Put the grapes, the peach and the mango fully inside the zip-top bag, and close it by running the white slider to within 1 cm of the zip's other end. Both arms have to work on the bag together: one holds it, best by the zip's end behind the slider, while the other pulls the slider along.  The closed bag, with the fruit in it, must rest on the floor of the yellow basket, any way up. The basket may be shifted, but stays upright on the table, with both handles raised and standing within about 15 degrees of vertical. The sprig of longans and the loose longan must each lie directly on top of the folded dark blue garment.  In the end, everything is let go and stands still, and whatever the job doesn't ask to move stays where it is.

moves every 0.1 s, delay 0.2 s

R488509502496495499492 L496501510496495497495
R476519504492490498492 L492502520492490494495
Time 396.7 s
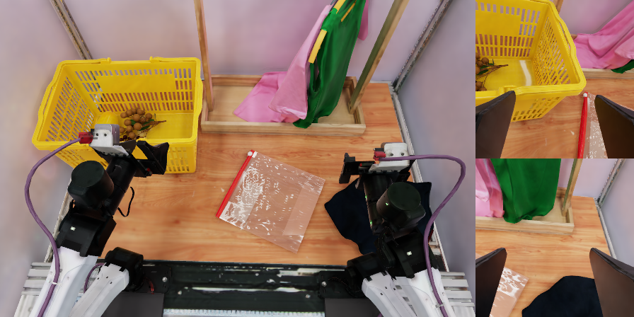C559 R576669356504504600599487497089 L446664361523507597594473479089

R474521505491489497494 L491502522491489493500
R469526505490488497491 L487494525491486491494
R467527504489487497491 L483483525493484489494
R470524503491488498494 L484477521496485489495
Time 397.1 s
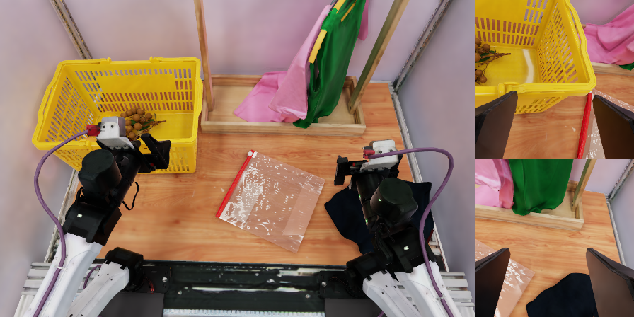C559 R570673358497511599599484505081 L446671367519519596595470488084

R468526504489487498492 L483478523496484489493
R467527504489486498492 L483483523494483489494
R469523502491487499494 L484483521495485490500
R466524502490485500491 L483483523494483489494
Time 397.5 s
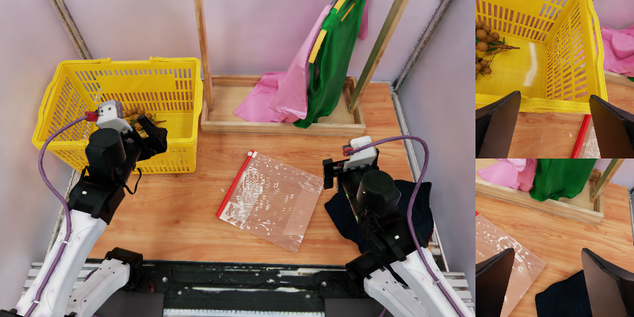C559 R562681359486522597596481518069 L443671374508528596593462504076

R464523502490485500492 L483486523493483489494
R468520502491486501494 L485483521495484490500
R464519502492485501491 L484485523493483490494
R462516504492485502492 L483488523492482490494
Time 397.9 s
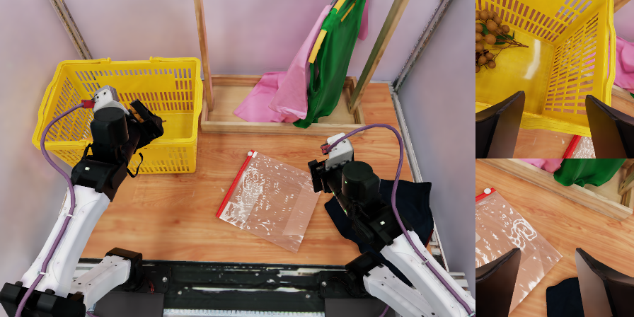C559 R552692361474538589591480535059 L439672383496540592587456523068

R465509504495486503494 L483486521494484491495
R462509506494485503492 L483489522493483491494
R460505508495485504492 L482491521491483490494
R462499509497486504494 L484487520493484491500
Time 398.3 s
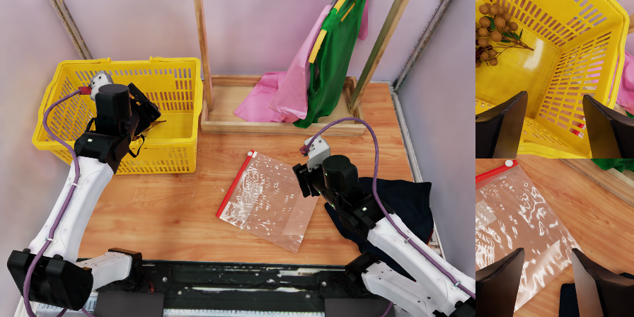C559 R544703361466552578586483549049 L436672390488550586579453539061

R463502514496485504493 L483489522492483491494
R466504519496483504494 L482493521490482491494
R471500519498485504500 L484491517492484492495
R478505525498485504500 L483493517491484492494
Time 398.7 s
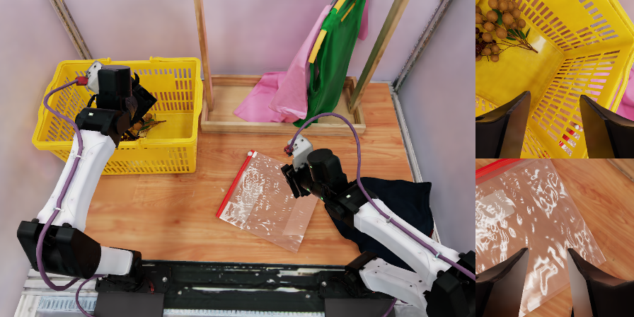C559 R536710362458560568580488559040 L434672397482559579570451552054

R484505528499485504500 L484495513491484493494
R485505534499485504500 L484492516491484493500
R486499526501488504500 L486493509494488495500
R486496522502488504500 L487496504494489496494
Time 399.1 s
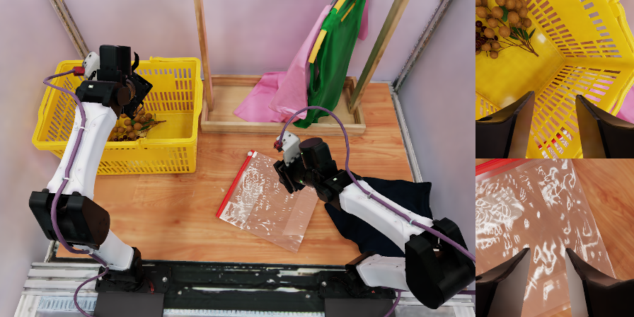C559 R532719368452568555572495569038 L431672406477569569557452567047

R488492521503489504500 L488495501495490497494
R490494524503490504500 L489490505497491497500
R493496522502491503500 L489491506497491497500
R493496517502492503500 L489494503497492498500
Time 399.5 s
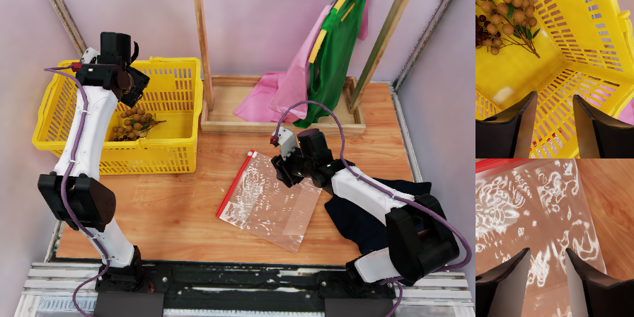C559 R531723373448570548566498575038 L429673409475574563550454574041

R492493515503492503500 L490492501497493498500
R493492514503493503500 L491492500498494499500
R494493513502494503500 L491491501498494499500
R495494513502494503500 L492492501499494499500
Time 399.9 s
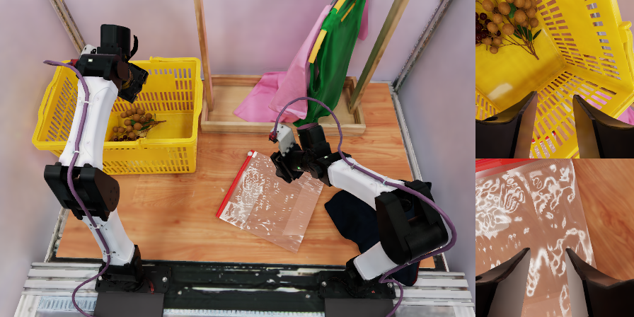C559 R530725376446571544563500578038 L428673411474577559546456578041

R495495512501495503500 L492492501499495499500
R496493509501495503500 L492493499499496500500
R496491507502496503500 L492492498500496500500
R496490505502497503500 L493491498501497500500
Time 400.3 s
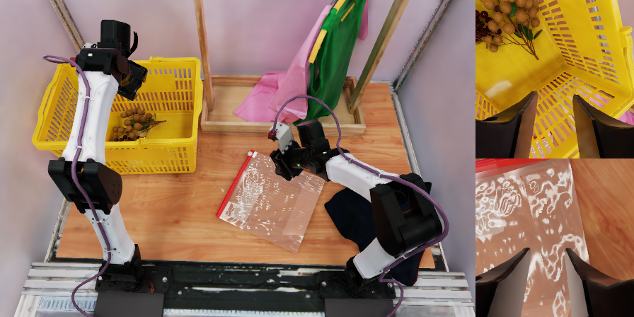C559 R530727379444572542560501580038 L427673412474579556542458580041

R496490504502497502500 L494491498501497500500
R496490504502498502500 L494490499502497501500
R496490504502498502500 L494491499502498501500
R496491504502498502500 L496496499
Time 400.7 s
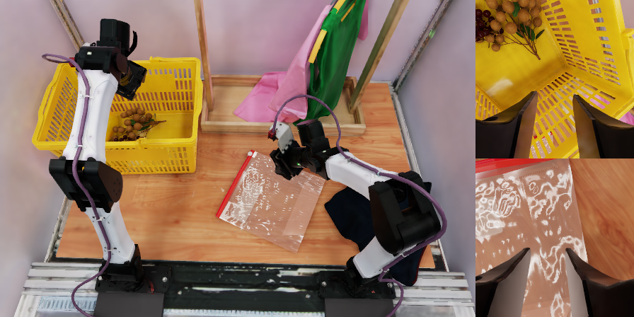C559 R530727379443571541559501581038 L427672412473579555541458581041

R498494502 L496498499
R499496501 L498498499
R500498500 L499498499
L499498499
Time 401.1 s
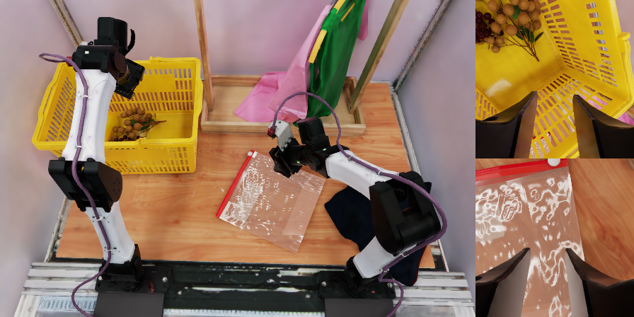C559 R529725380442570541558500582038 L426672412472579555541458581041

L500498499
L500498499
L501498499
L501498499
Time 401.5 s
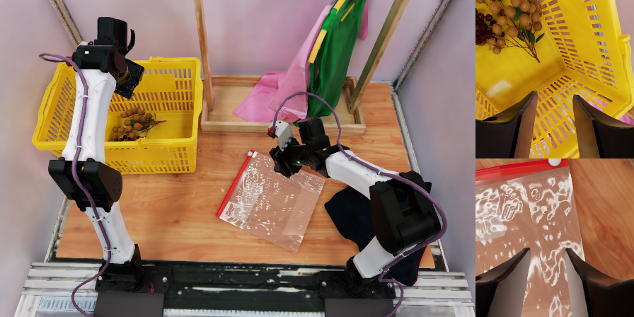C559 R529725380441570541558501582038 L425672412472579555540458581041

hold
L500498499
L500498500
hold
L501498499
L501498499
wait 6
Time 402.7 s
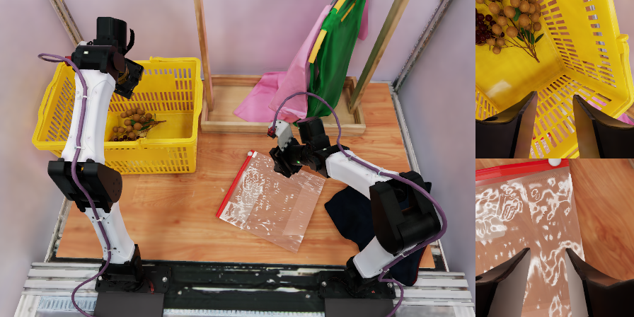C559 R529725380441570541558501582038 L425671411472578556540457581041

R493501507 L506514506499493499500
R485503513500501500500 L511526512498486498500
R484504513 L510528513498485498500
R481513514498502499500 L515540517496482498500
R478519513497503499500 L515550520494479498500
R481517512498503499500 L511547517494482498500
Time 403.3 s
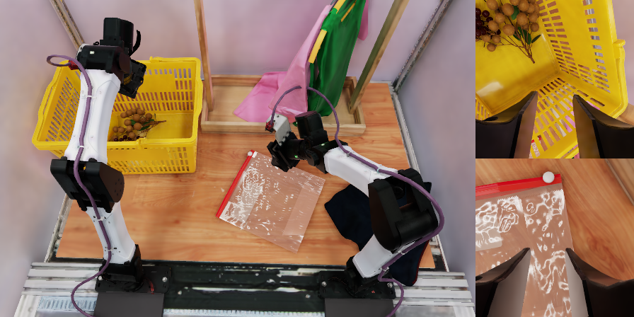C559 R526722384441568543558499582038 L427672413468577554532455583041

R479515516499504500500 L513547517494480498500
R478513518499504500500 L513541516496478498500
R480512517499504500500 L510530513497481499500
R479514517499503500500 L511539511495483500495
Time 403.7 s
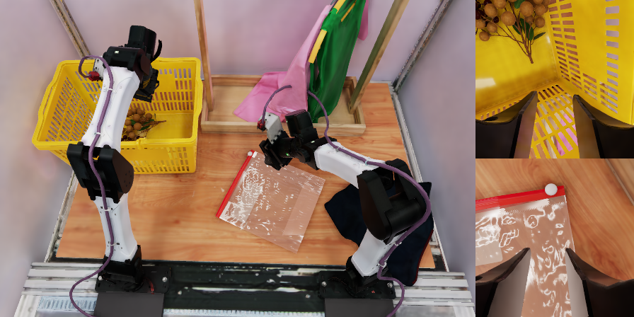C559 R520725388441569542558500581038 L432685419460581544513457590041

R479515515499504499500 L509546507493483501495
R481515514499503499500 L506541505493485501500
R480515513499503499500 L504547502491490502500
R482516512498503499500 L502551497489494502500
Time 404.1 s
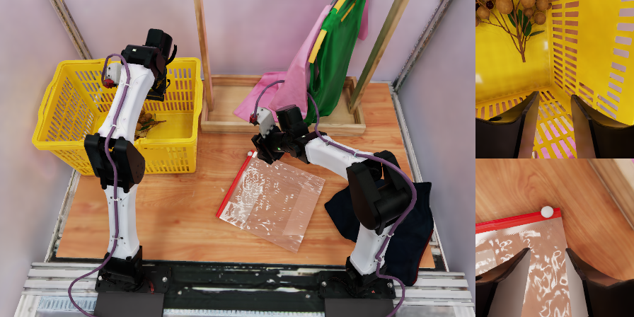C559 R515726392442569543559500581038 L435693423456582538500458591037

R482516513499504499500 L500554495488496503500
R485517510498503499500 L500561495487498503500
R489519505498503499500 L500562497487499503500
R492517503498502499500 L501560497487500503500
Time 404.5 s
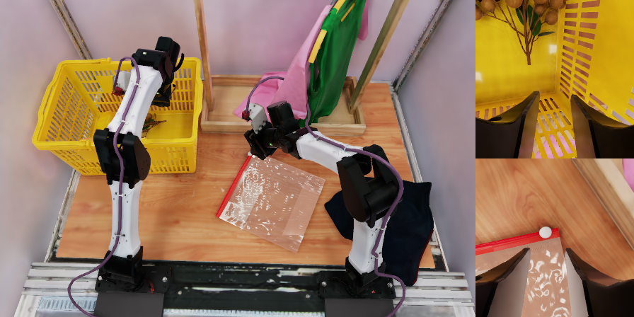C559 R511727396442569544560499580038 L436702423454584530494463593037

R493516503 L501551498489500503500
R492515503 L500545496490500503500
R493514502 L500537494491500502500
R492517502 L500530493492500502500
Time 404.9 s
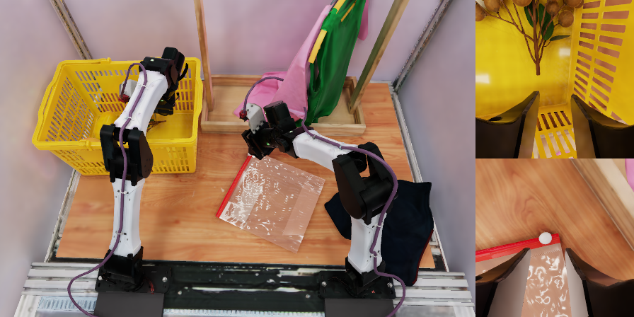C559 R509728398443569544560500580038 L436713424453585525494469595037

R491519503 L500525494493500502500
R491518503 L500524493493500502500
R492519502 L500524492492500502500
R493519502 L499524492492500502500
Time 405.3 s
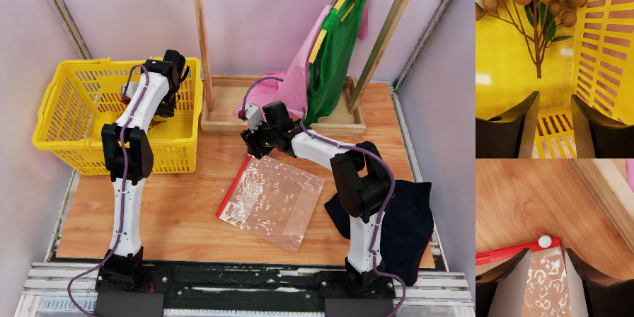C559 R508729398443569544560500580038 L436716424453585524494469595037

R494518502 L500522492493500502500
R494520501 L500515493494500502500
R495521500 L500506495497500501500
R496522499 L500499498
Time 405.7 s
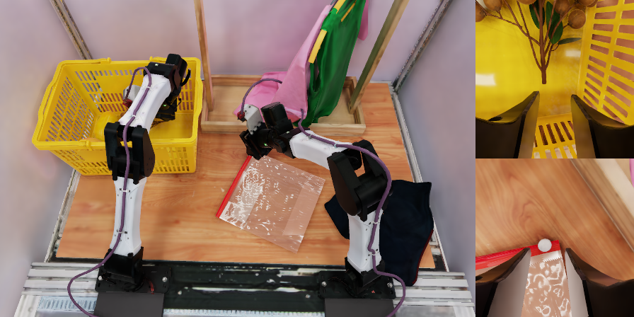C559 R508731399443569544560500580038 L436722423452586519494474596037

R496521498 L501496499
R497520497 L501495500
R498520496498502499500 L500496500
R498520495498502499500 L500496500
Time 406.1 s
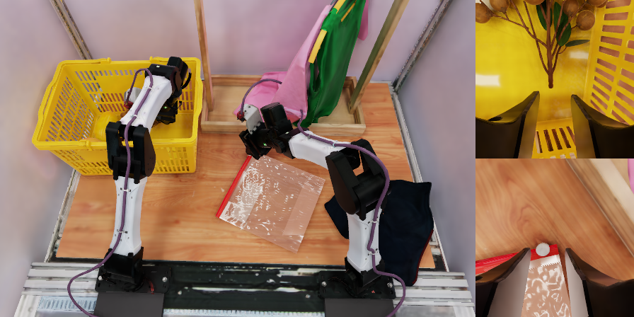C559 R507732400442568545560499580038 L436723422452586518494476597037

R498520495497502499500 L499496501
R499520493497502498500 L499496501
R500515494497501498500 L499496500
R501507497 L499496500
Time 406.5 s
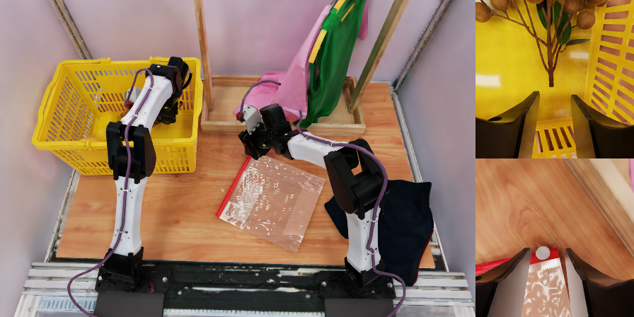C559 R507734400442568545561499579038 L436723422452586518494476597037

L500496500
L500496500
L500496501
L500496501
